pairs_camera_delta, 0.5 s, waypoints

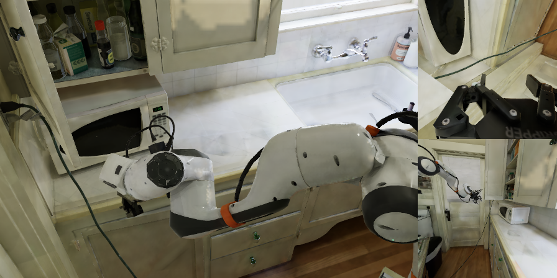R -240 142 989, -47 24 85, 35 93 -7, 74. Camera 1075, 0 -74 -68

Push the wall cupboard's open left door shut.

position x=-82 y=-3 z=-49 rotation rx=+11.0 ry=-8.3 rz=-8.4
